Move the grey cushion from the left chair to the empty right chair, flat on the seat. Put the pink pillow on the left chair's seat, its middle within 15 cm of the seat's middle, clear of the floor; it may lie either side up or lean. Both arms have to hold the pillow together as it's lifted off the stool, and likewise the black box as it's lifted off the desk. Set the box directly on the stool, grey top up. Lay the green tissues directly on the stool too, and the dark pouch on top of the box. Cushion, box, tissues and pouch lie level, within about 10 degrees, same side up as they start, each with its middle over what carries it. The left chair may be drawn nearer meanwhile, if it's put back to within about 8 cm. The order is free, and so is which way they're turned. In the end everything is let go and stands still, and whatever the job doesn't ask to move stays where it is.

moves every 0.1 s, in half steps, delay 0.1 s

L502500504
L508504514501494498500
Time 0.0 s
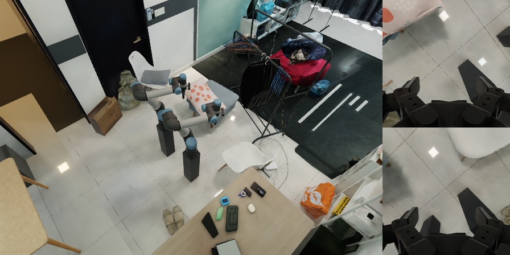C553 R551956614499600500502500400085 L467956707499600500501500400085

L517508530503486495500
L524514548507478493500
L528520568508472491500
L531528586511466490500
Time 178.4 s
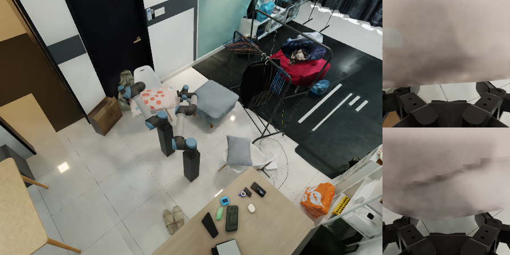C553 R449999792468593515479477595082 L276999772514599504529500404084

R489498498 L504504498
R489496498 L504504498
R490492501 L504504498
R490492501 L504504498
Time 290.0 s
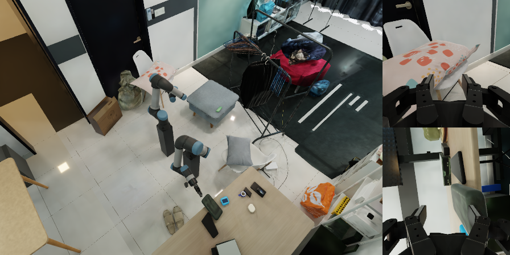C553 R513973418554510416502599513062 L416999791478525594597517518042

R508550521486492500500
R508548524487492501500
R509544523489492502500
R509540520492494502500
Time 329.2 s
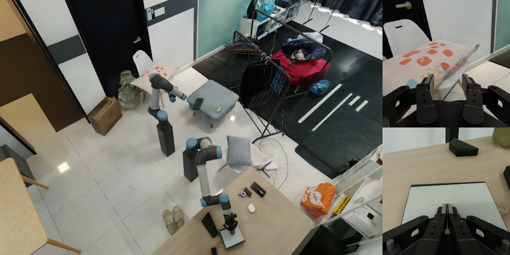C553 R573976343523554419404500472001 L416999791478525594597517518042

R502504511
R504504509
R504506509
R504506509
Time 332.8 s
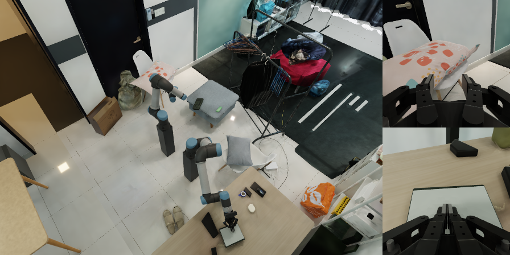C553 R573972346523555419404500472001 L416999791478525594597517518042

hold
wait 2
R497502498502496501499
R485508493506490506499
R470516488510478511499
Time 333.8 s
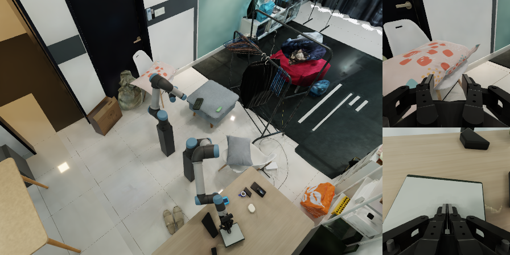C553 R565975344535563431413496451001 L416999791478525594597517518042

R415504500509452501499
R414498505505454496499
R417490507501460491499
R427482506496468491499
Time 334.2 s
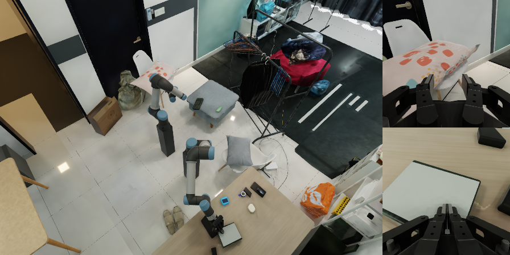C553 R551975345554566447431498427001 L416999791478525594597517518042

R443480504496476491499
R460484503497486493499
R478492500498494496499
R491500499
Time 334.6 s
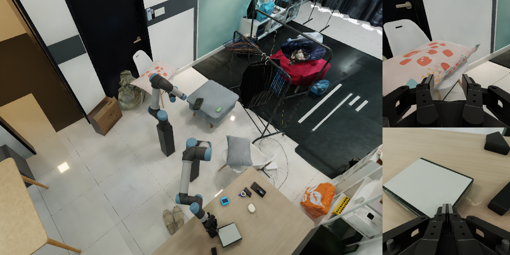C553 R542972346564562455442500418001 L416999791478525594597517518042

R496502500
R496502500
R496502500
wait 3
R500514500
R502526501
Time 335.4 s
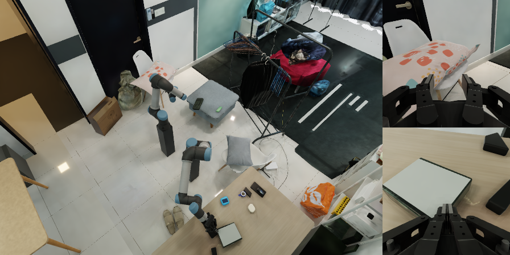C553 R541972346564561454442500418001 L416999791478525594597517518042

R504536500
R504528500
R504530500
R506534502
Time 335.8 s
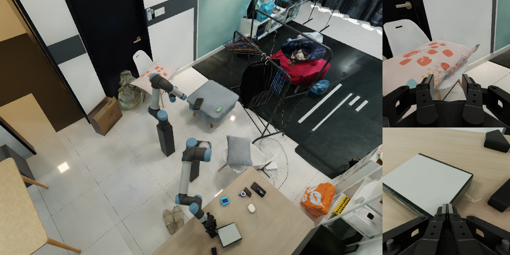C553 R541976346564561454442499418001 L416999791478525594597517518042

R506542502
R506534502
R511522505
R519514507
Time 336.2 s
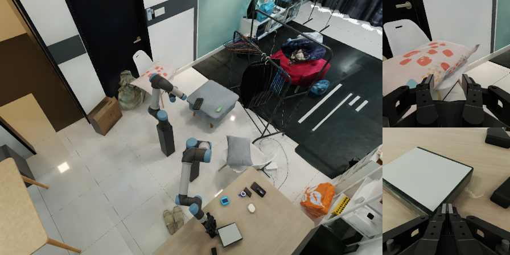C553 R541980346564561454442499418001 L416999791478525594597517518042

R526512514
R530508519502502501499
R532506525502504501499
R529502521
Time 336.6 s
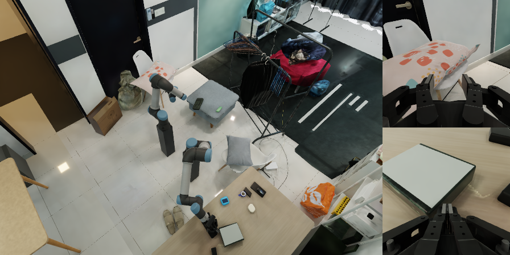C553 R545981348564561454441500419001 L416999791478525594597517518042

R528502520501504498499
R530500519500504500499
R534500521500506500499
R530498519
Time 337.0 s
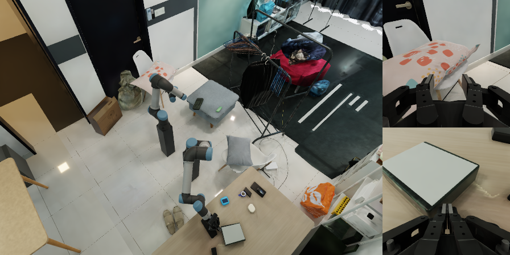C553 R549982351562562452439500421001 L416999791478525594597517518042

R529498518500504500499
R531498518500504500499
R535496520500506500499
R530496517
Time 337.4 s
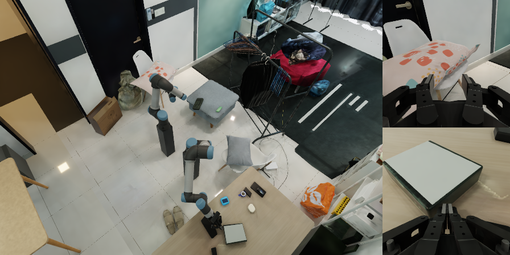C553 R554982354560562450436500423001 L416999791478525594597517518042

R530496517500504500499
R534498514500504500499
R537498516500506500499
R531498515
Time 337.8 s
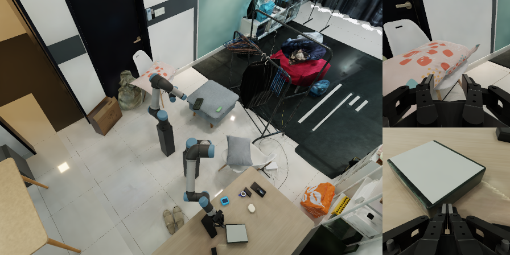C553 R559982357559562448434500425001 L416999791478525594597517518042

R531498515500504500499
R532498513
R536498514500504500499
R533498511500504500499
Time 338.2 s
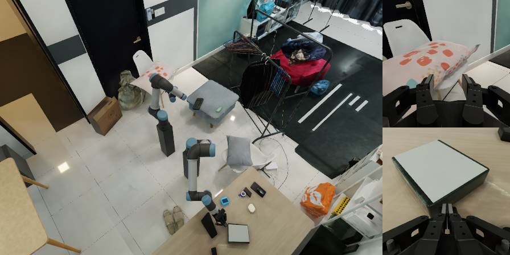C553 R562982358558562447432500427001 L416999791478525594597517518042

R531498510
R528498508500504500499
R526498507
R526498507500504500499
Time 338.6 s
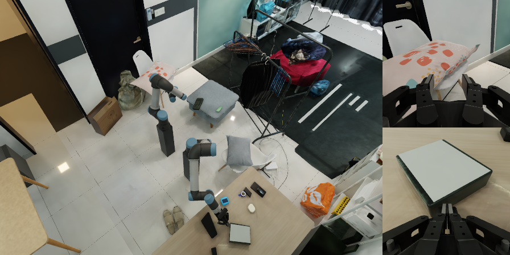C553 R567982360556562445430500428001 L416999791478525594597517518042

R523498508
R522498507499502497499
R517498506
R517498504500502500499
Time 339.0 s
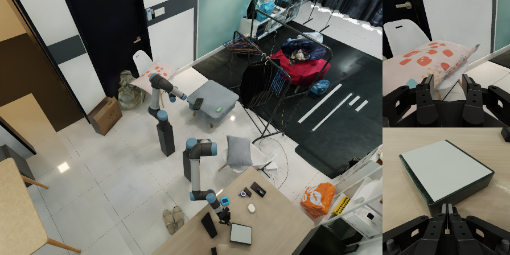C553 R570981360555562444429500430001 L416999791478525594597517518042

R517502504
R517502504
R516502505
R514500504501502498499
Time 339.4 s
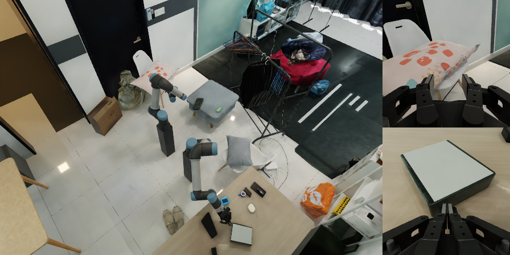C553 R571981361555562443428500430001 L416999791478525594597517518042

R515502502
R515502502
R512502503
R512502503
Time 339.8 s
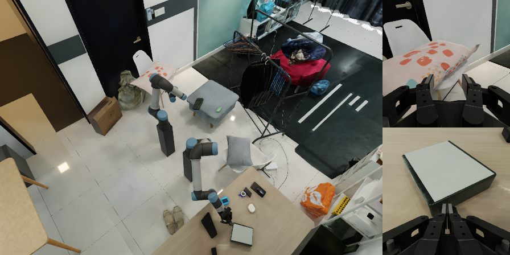C553 R573981361554562443428500431001 L416999791478525594597517518042

R511502502
R512502503
R512504503500502500499
R513504501
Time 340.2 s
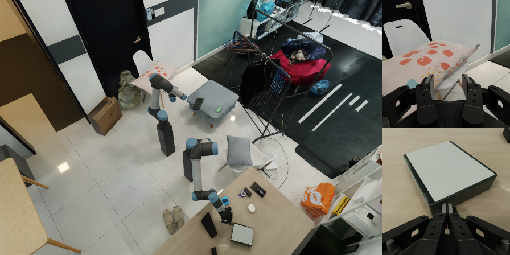C553 R574981361554562443427500431001 L416999791478525594597517518042

R513504501
R511504502
R512506503
R512506503
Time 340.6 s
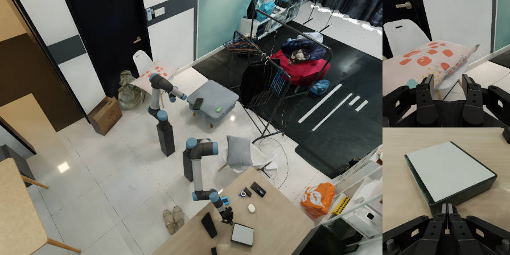C553 R575981361554562442427500432001 L416999791478525594597517518042

R511506502
R508504503
R506504502
R506504502
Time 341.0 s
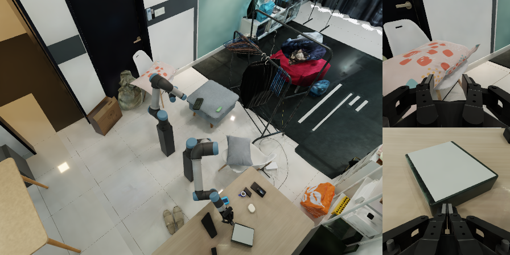C553 R576981362554562442427500432001 L416999791478525594597517518042

R504504500
hold
hold
hold
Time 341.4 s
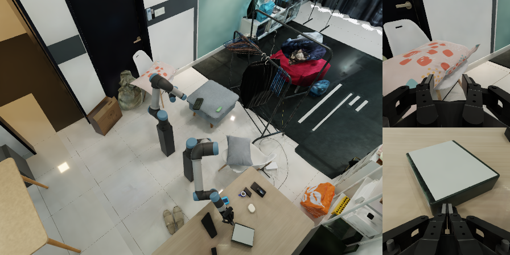C553 R576981362554562443427500432001 L416999791478525594597517518042

hold
R504500498
R506500494
R518500495500502500499
R527502498500504500499
R534502503500506500499
R525500502
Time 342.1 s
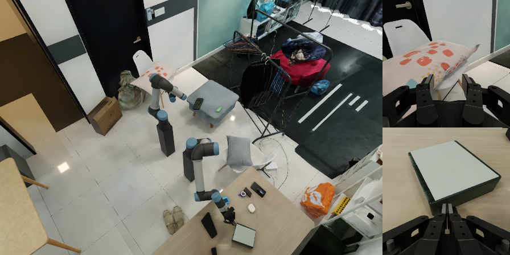C553 R580982361553562442426500433001 L416999791478525594597517518042

R523500501500504500499
R525500497
R532500499500506500499
R524500499
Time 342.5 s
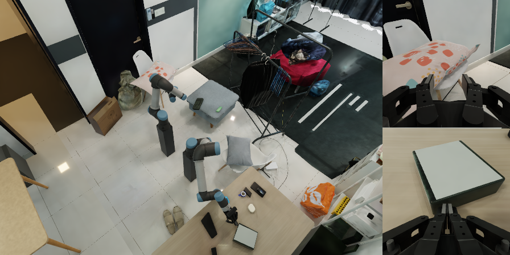C553 R585982361551562440424500435001 L416999791478525594597517518042

R524500499500506500499
R527500496
R534500495500506500499
R524500496
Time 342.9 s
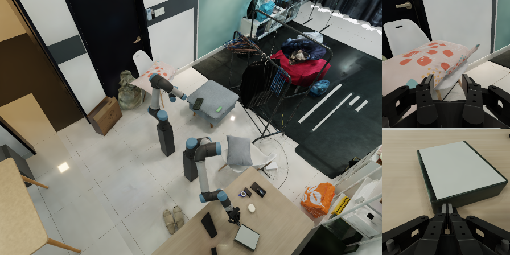C553 R589981361550562439422500437001 L416999791478525594597517518042

R524500496
R525500494500504500499
R532500494
R522500495500506500499
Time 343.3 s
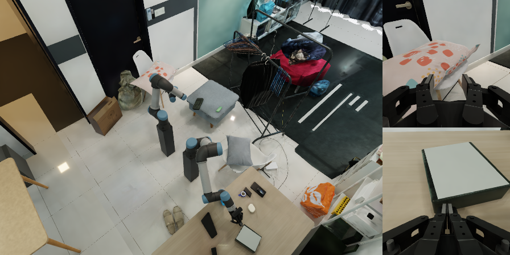C553 R594981360548562438421500439001 L416999791478525594597517518042

R523500493
R524502492500506500499
R531502492
R523502493
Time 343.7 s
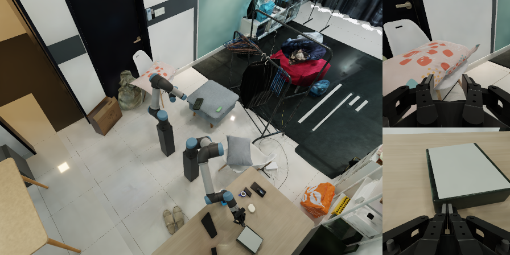C553 R599981359546561436419500441001 L416999791478525594597517518042

R523500493500504500499
R523502491
R527502491500506500499
R521502492
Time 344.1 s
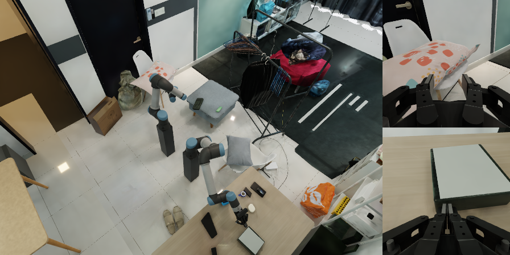C553 R603981357545561435418500443001 L416999791478525594597517518042

R520502494502504501499
R517502492502504501499
R517502492
R516502494
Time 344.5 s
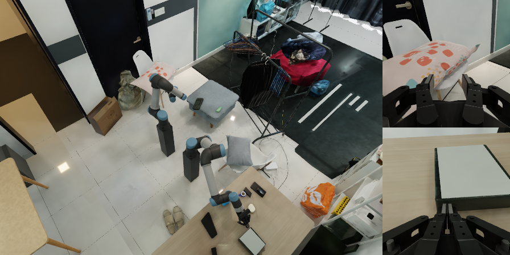C553 R607981356543562434416500445001 L416999791478525594597517518042

R515502495500502500499
R512502496
R508502495
R508500495500502500499
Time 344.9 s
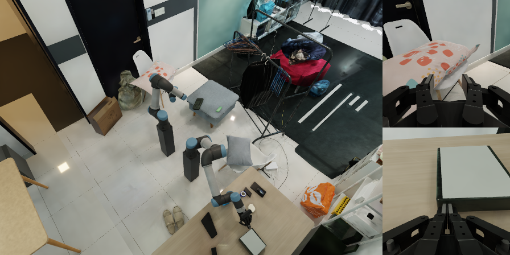C553 R610981355542561433416500446001 L416999791478525594597517518042

R508502495
R509502496
R508502495
R507502497502502501499
